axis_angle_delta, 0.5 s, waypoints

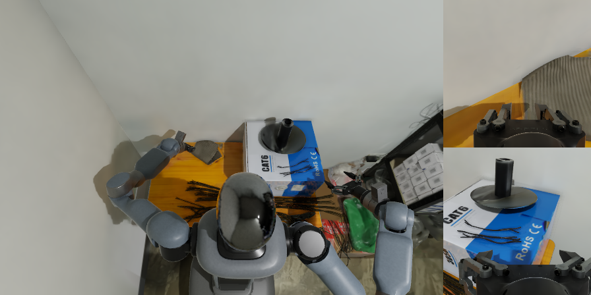R 302 -445 340, 75 33 -58, 41 -91 1, 103. L 637 258 23, 48 -26 -84, -47 -88 0, 38. Camera -124 47 1338, 50 1 -87, 1 -100 -1

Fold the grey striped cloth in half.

left position: 0.3 0.0 -0.8; rotation: 0.85 -0.52 -0.04 0.2; gripper: 3.7
